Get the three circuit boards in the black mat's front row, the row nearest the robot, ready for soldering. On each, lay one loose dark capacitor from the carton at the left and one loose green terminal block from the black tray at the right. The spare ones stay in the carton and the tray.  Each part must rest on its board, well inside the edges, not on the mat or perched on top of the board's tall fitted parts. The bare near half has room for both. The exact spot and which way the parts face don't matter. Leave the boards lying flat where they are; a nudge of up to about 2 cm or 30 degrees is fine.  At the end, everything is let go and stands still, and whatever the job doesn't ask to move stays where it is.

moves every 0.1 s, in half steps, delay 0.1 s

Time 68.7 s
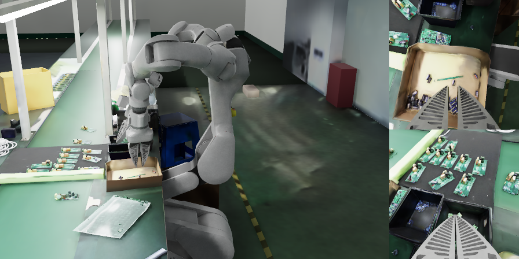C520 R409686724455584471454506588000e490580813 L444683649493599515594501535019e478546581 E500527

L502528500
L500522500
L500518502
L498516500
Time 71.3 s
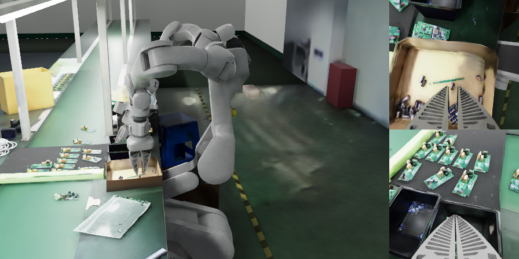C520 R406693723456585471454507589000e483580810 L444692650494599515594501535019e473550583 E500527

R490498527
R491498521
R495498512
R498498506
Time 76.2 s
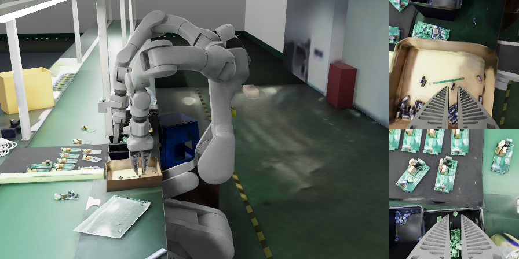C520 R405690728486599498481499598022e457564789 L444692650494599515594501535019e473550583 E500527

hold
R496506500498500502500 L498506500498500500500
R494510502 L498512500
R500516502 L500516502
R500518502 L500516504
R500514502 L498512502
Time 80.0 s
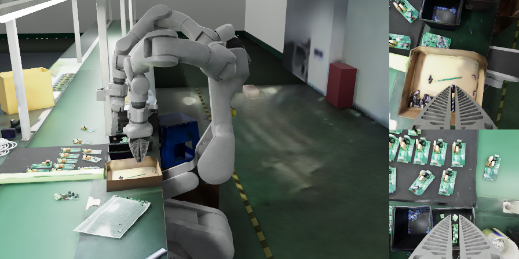C520 R403676728484599497480499598013e460558790 L443678651494599514593501536007e477542584 E500527

R467502488500472500500
R463504490500468500500
R461506488500464500500
R463506490502464498500
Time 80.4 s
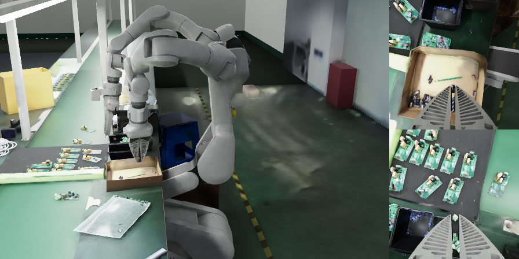C520 R395675725484598493460500592013e457559786 L443678651494599514593501536007e477542584 E500527

R465508488502464498500 Le502488508
R467510488500464498500 Le502488508
R471512490500466498500 L496496506
R472522492500470498500
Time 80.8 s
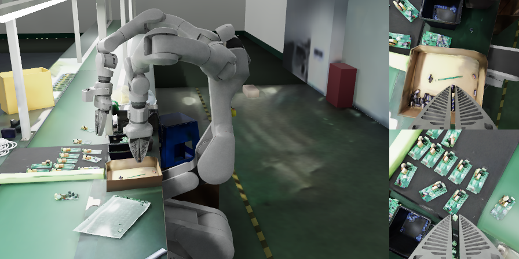C520 R387675722486598489438500578013e452563780 L443678650494599513594501535007e477541584 E500527

R477530491500474500500
R486552493500484500500
R492570492
R498556496
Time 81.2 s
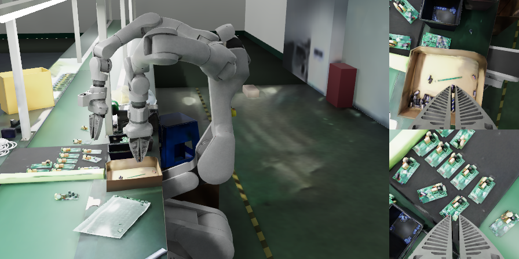C520 R382682720487598487427500568013e449567777 L443678651494599514594501535007e477541584 E500527

R502542502
R498538504
R498536504
R498528504
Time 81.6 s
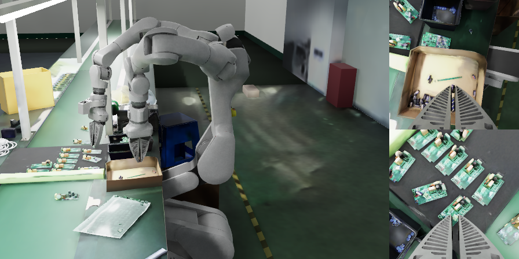C520 R382689719488598486427501568013e448572776 L443678651494599514594500535007e477541585 E500527

R498520504
R498514504
R498510504502500500514
R498506506502500500508
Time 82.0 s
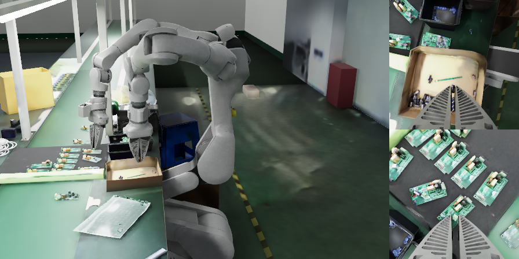C520 R382692719488598486427501568015e448573775 L443678651494599513593500535007e477541585 E500527

R500506504
R502506504
R502506504
R500504504
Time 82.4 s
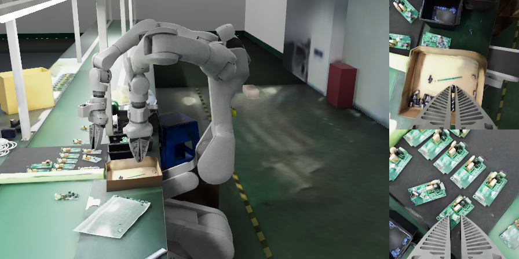C520 R382692719488598487427500568021e447573775 L443678651494599513593500535007e477541585 E500527

hold
hold
R500490500 L491500512
R500478500 L481500523502500500500
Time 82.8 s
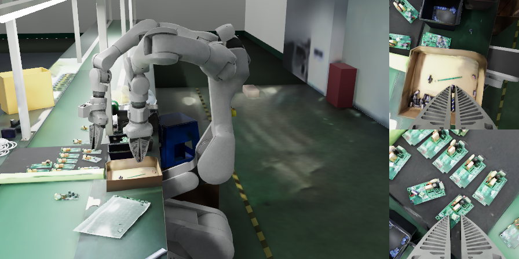C520 R382693720488598487427500568021e447573775 L443678651494599513593501535007e477541585 E500527

R500458500 L468500540504500502500
R500442498 L459500552
R500442496 L459502552504500500500
R514444501496502500540 L459504552504500500500
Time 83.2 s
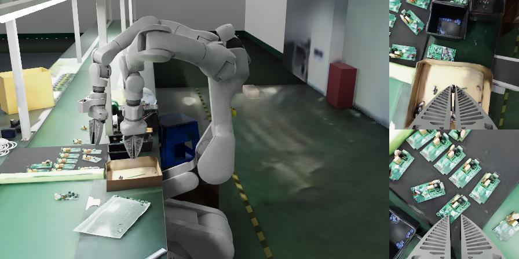C520 R382686721488599488427499568021e448569776 L435678659493599515593501536007e472540591 E500527

R528448508494504500540 L459502556506500500500
R531446516494506500522 L459502558
R519462511 L474502539
R529476518496506500500 L474504541504500500500
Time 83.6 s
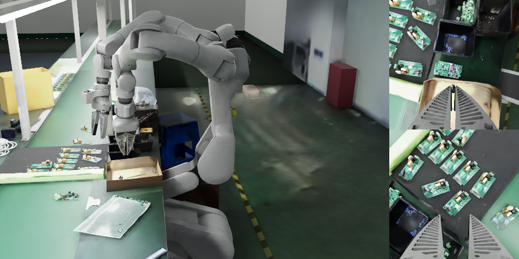C520 R387676722488598486428502569060e453564782 L426678669492598518593501536007e466541599 E500527

R549486525494508500500 L465502552e474518529
R556484529492508500500 L457500558506500500500
R535484516492506500500 L478508533
R533484514492506500500 L474506533
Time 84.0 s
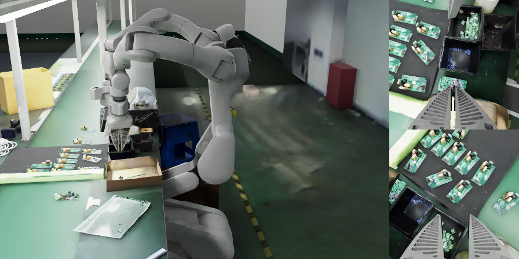C520 R396674728488598483431504572060e460563791 L419677678491597522593501536007e461543606 E500527

R545484521492508500500 L461500550504502500500
R555482525490510499500 L455502557504502502500
R535484516492506502500 L472504538
R531484514494506502500 L472502540504500500500
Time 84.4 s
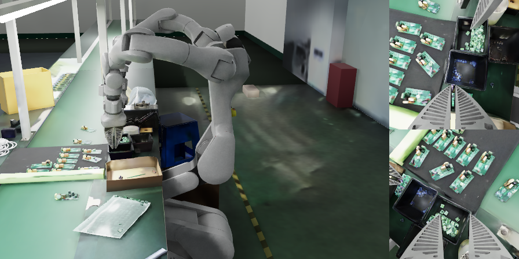C520 R405673733488597479434508575060e469564800 L411677686490597523593501536007e457545613 E500527

R539486520494506500500 L461500550
R547486521492506500500 L453500557504500502500
R527488514494504500500 L472502540e487522525
R512488509 L474502541504500500500e487524523
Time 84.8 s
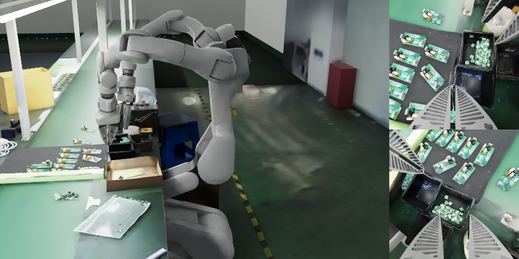C520 R413671736488596476437511577060e478567807 L403677696489596526593501536007e454548621 E500527

R512492509498504502500 L466508542504500498500
R516494507 L457504554504500500500
R510492503e514490505 L474502541
R506494498e506482500 L473508543504500502500
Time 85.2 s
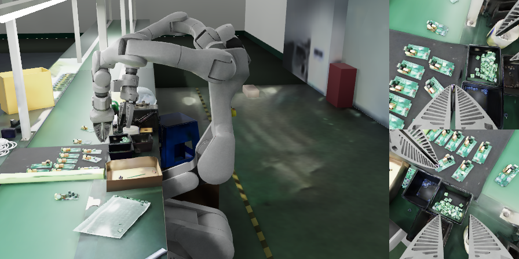C520 R416671739487596476439511578060e482569809 L395677704488595528593501536007e452552628 E500527

R494486492 L461512552
R496490492 L461514556506500500500
R500494492 L478538539e488546533
R500496492 L491564520
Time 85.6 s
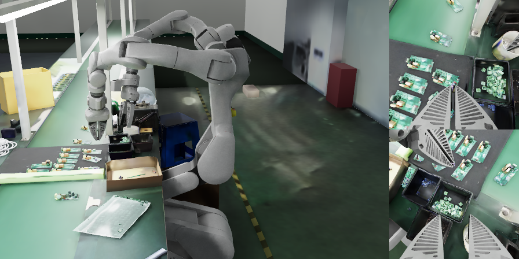C520 R416670739486596476439511578060e483567809 L387679713486594531593501537007e451557637 E500527

R500496494 L503560512
R500498498 L506548508
Re498484498 L504544502
Re498482496 L504536500
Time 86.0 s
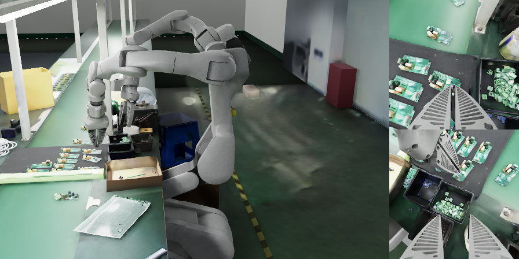C520 R416670739487596475439512578060e483567809 L386689715487594532593501536007e449564640 E500527

R492494500 L502526500
L500516500
L500512500
L502508500500500500514
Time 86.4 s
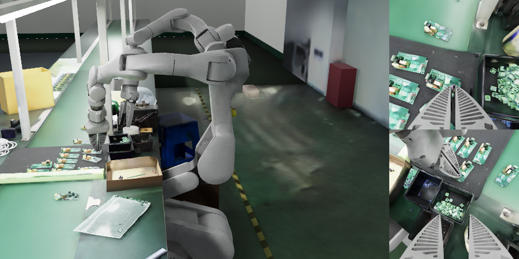C520 R415669738486596475439511578060e483565809 L387693715487594532593500536007e449567640 E500527

L502504500500500500512
L502504500500500500507
L502504500
L502504500
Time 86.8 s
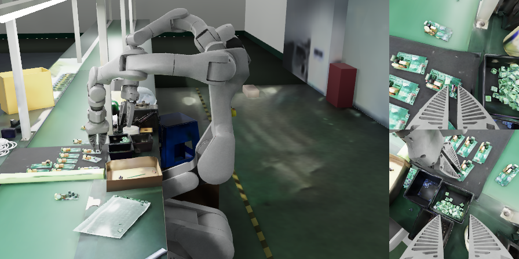C520 R416670739487596475439512578060e483565809 L386694715487594532593500537017e449567641 E500527

hold
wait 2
L500486498
L500472498
L498446498
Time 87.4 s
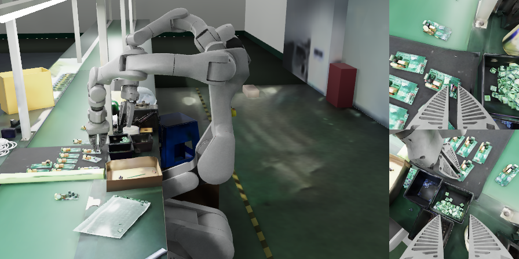C520 R416670739487596475439512578060e483565809 L387693715487594532593501536017e449566640 E500527

L502428498
L502434498
L513450475498492500540e503476452
L529458454498486500540e503482422
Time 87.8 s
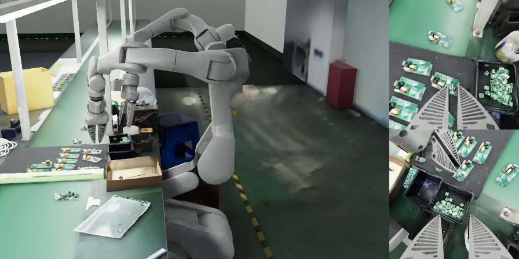C520 R416670739487596475439512578060e483564809 L387681715486594532593501537026e450560637 E500527

L533474446498486496526
Re498488498 L533484442500484498508
Re498488498 L536486438500482500500
R496496498 L542490430500482498500
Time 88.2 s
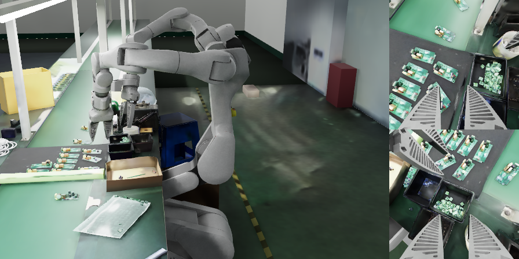C520 R416670739487596475439512578060e483564809 L393676705483594530588501547059e451557623 E500527

L527492453500488498500
L525490455500486500500
L533488448500484500500
L538488438500482500500
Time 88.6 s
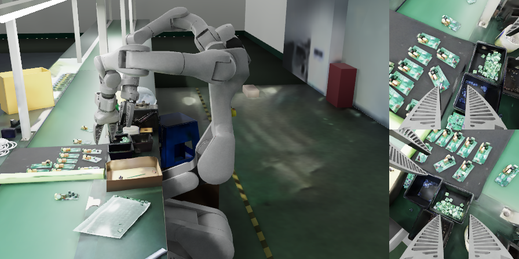C520 R416670738486596475439512578060e483563809 L400675694480594527583501556059e454557610 E500527

L523492457500486500500
L522490459502486500500
L533490448502484500500
L538490438500482500500
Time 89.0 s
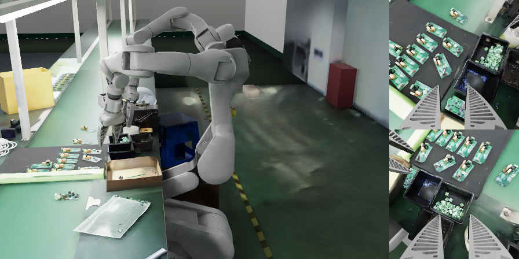C520 R416670738487596475439512578060e483563809 L406674684477594525577501564059e458555600 E500527

L522490459500488500500
L518490465502490500500e524508459
L522492463502488500500e527510457
L526496465502488498500
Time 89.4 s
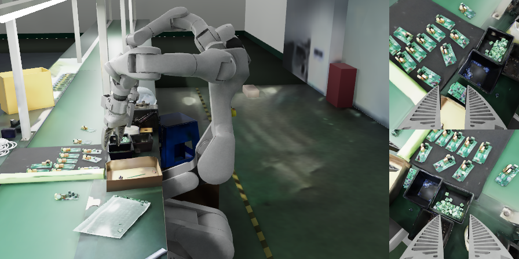C520 R416670738487596475439512578060e483563809 L411673675475594523571502571059e464555590 E500527

L522496471500490498500
L515494477500492500500
L511494483500494500500
L507496490
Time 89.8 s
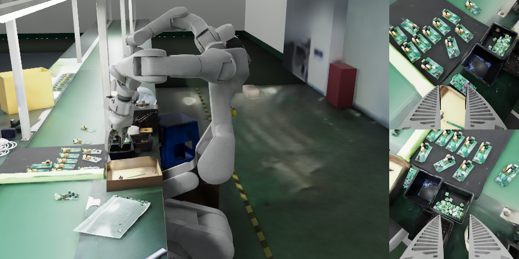C520 R416670738487596475439512578060e483563809 L415672669474594521566501575059e468556585 E500527

L506496492502496500500
L509498490
L509498490500496498500
L507496490
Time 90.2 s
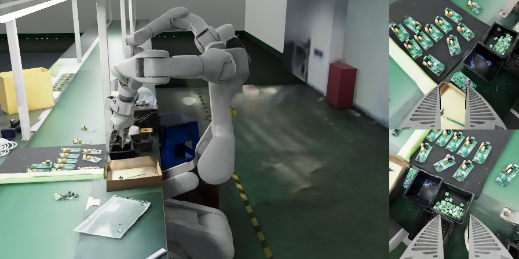C520 R416670738487596475439512578060e483563809 L416672667473594521564501577059e471556583 E500527

L507496490500496500500
L507498490
L504498496
hold
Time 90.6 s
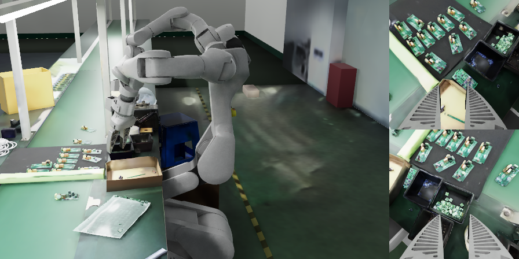C520 R416670738487596475439512578060e483563809 L417672665473594520563501578059e472556581 E500527

hold
hold
hold
hold
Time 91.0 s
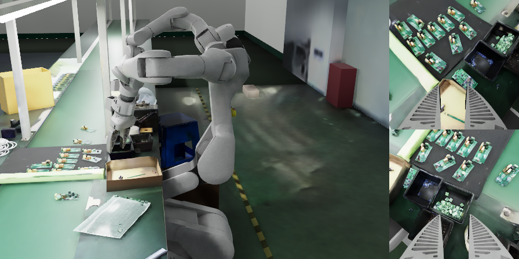C520 R416670738487596475439512578060e483563809 L417672665473594520563501578059e472556581 E500527

hold
hold
hold
hold
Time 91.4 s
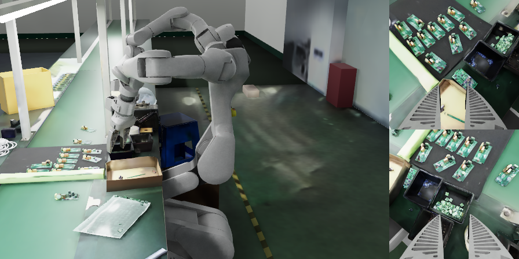C520 R416670738487596475439512578060e483563809 L417672665473594520563501578059e472556581 E500527

hold
hold
hold
hold
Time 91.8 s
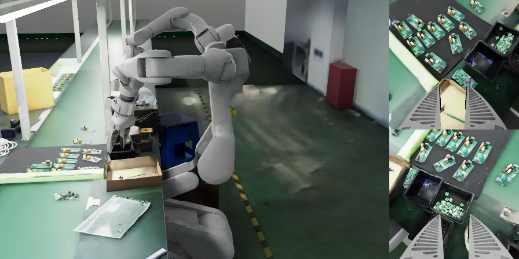C520 R416670738487596475439512578060e483563809 L417672665473594520563501578059e472556581 E500527

done
